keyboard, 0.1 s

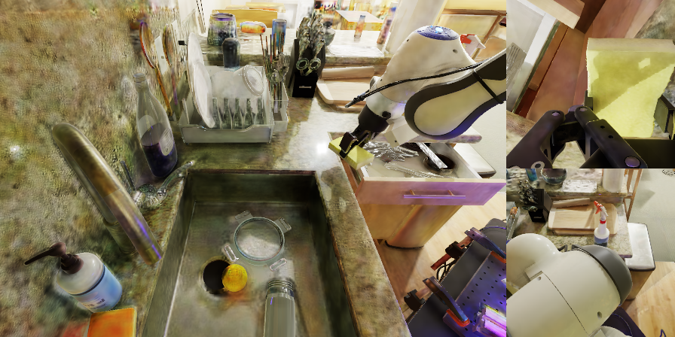R 299 446 563, -11 97 21, -86 2 -52, 60. Camera 662, 2 68 73, 100 -2 0

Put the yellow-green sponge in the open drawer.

> d48 f1 w16 e7 x40
